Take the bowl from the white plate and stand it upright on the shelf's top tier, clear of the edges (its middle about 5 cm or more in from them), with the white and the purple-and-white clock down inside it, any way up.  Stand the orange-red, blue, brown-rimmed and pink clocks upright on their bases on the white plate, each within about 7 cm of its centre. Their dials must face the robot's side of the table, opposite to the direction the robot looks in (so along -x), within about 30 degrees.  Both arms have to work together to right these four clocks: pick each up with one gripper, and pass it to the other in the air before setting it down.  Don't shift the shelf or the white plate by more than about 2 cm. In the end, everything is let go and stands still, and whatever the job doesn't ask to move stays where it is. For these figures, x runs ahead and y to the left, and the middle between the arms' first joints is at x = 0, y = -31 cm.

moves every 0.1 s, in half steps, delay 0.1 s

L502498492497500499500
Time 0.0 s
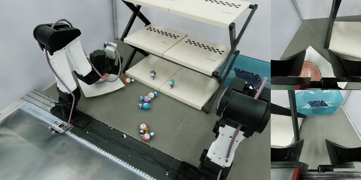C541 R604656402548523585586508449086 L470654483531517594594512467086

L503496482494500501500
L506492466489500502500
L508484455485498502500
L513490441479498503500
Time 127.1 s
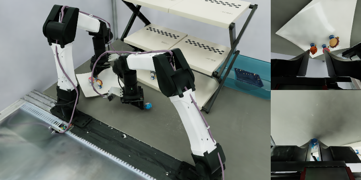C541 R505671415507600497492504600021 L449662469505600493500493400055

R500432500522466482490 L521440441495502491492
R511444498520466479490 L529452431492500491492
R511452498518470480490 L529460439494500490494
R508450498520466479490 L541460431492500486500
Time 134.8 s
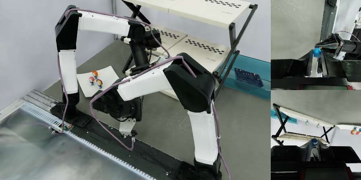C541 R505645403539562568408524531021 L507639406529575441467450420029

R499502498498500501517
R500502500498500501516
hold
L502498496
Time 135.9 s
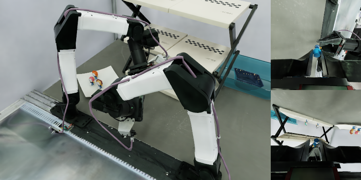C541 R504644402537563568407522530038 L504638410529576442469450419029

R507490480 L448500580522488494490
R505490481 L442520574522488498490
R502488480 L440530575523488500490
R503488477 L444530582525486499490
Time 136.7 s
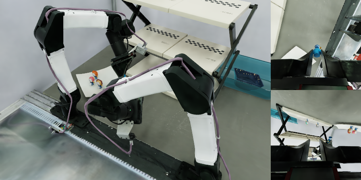C541 R503642397538563568408525529038 L487640431541583463484467407029

R506484475 L452530592529488499490
R509488476 L452530592529488501490
R510488478 L450530593530486503490
R510488478 L450528593529486506490
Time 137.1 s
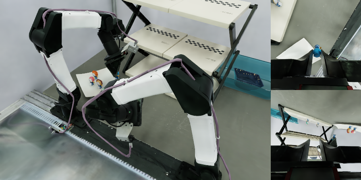C541 R502642394538563568408525529038 L479644443543587476493477403029

R510488478 L449528594529486506490
R512488477 L447526595530486508490
R513488478 L447528595528486509490
R514488477 L446536593527486510490
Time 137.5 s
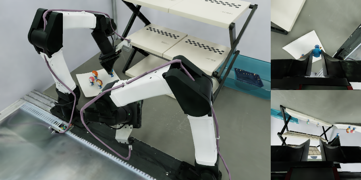C541 R502641392538563568408525529038 L471647454542590489502487401029

R515488479 L450540588525488511490
R516488481 L456544578521490511490
R519488482 L468550563515494510490
R518488483 L479552550511496507490
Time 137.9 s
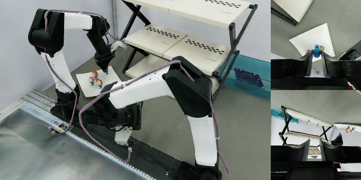C541 R502641390538563568408524530038 L463651464539592501510497401029

R519488484 L484550540509498507490
R519490484 L488544535508498505490
R520490486 L491534531508498505490
R521490488 L493532527507498503490
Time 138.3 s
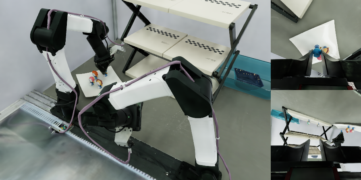C541 R502641388538563568408524530038 L462657467538593504511500401029

R520490486 L493530523
R521490485 L493532520
R521492485 L492534519
R521492485 L494534517
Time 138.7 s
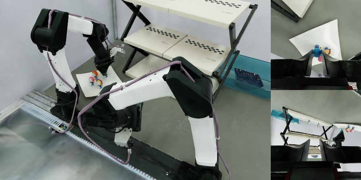C541 R502641388538563568408523530038 L461659468538592506511501401029

R522492487 L494528517
R523494488 L494520517
R523494491 L494516517
R523494491 L493514516
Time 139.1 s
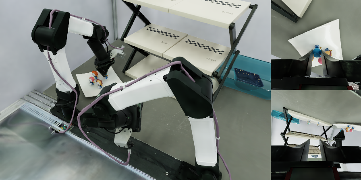C541 R502640387538563568407523530038 L462661468538592506511502401029

R521494492 L492514514
R513498495 L492514514
R507500496 L493514511
L496508509
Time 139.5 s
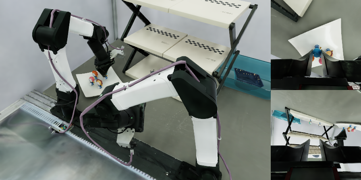C541 R505639386539563568408523531038 L461663469537593506512502401029

L499502505
hold
hold
hold
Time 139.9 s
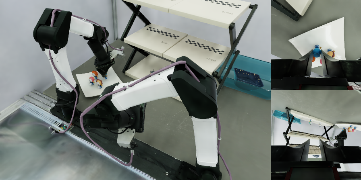C541 R505639386539563568408523531038 L461663470536593507512503401029

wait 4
L499506498
L499512498499498503490
L499512498
L502516499
L503516498499496503490
L503516498
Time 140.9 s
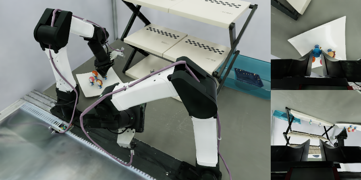C541 R505639386539563568408523531038 L460665470535593507512503401029

L503516498502496503490
L505514497
L506510499
L506506499
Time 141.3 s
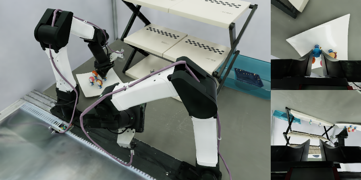C541 R505639386539563568408523531038 L459667470534594508513504401029

L508504498
L508504498
L508504498
L508504498
L508504498
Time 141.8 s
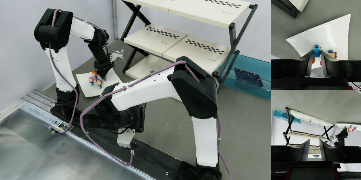C541 R505639386539563568408523531038 L459667470533594508514504401029

L508504498499500498524
L506504499499500498524
L506504499499500498521
L505500497
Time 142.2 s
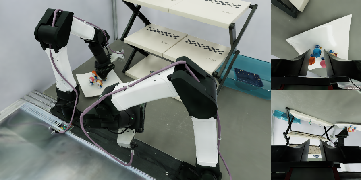C541 R505639386539563568408523531038 L460667470533594509514505401050

L504498495
L502498496
L501498497
hold
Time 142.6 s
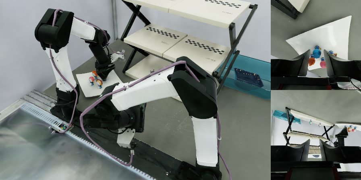C541 R505639386539563568408523531038 L460668470533594509514504401051

hold
hold
hold
hold
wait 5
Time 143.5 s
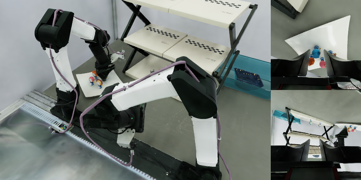C541 R505639386539563568408523531038 L460668470533594508514504401051

hold
L500486500502500499511
L500472496502500499511
L498450489502500499508
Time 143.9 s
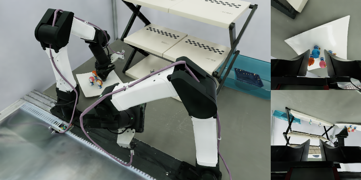C541 R505639386539563568408523531038 L460668469533594507514503401058

L498426489
L499406491505500497500
L497400488
L496412481
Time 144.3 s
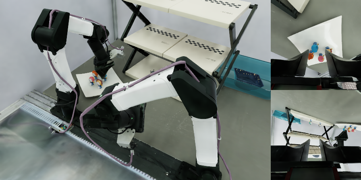C541 R505639386539563568408523531038 L460659468534594508514503401062

L493426476
L494438478
L496446481
L497460488
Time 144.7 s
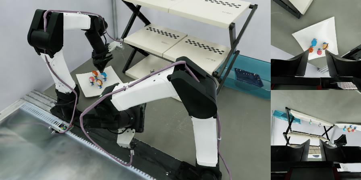C541 R505639386539563568408523531038 L459650466533594507514502401062

L500472493
L501478497
L503480501
L503480505508500498500
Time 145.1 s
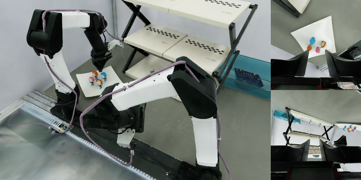C541 R505639386539563568408523531038 L458648464533594505514500401062

L504480507508500498500
L504482507508500498500
L503488505
L501496502
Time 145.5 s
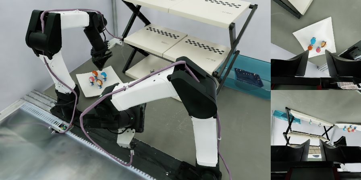C541 R505639386539563568408523531038 L459646464534594508514503401062

hold
hold
hold
hold
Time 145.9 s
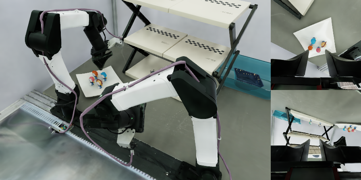C541 R505639386539563568408523531038 L459645464534594508514503401062

hold
hold
hold
hold
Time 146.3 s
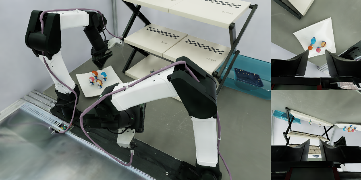C541 R505639386539563568408523531038 L459645464534594508514503401062

hold
hold
hold
hold
